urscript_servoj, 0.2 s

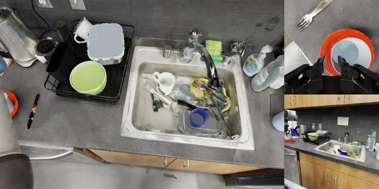R joints -146 -44 49 -93 -83 -15, 563 570 91, -10 7 -99, 74 -66 -12, 28. Camera 285 -57 753, 45 0 -89, 0 -100 0
servoj([-2.5551, -0.7684, 0.8600, -1.6158, -1.4550, -0.2548])
rq_move(172)

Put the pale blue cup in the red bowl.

servoj([-2.5481, -0.8119, 0.7692, -1.4889, -1.4546, -0.2474])
rq_move(173)
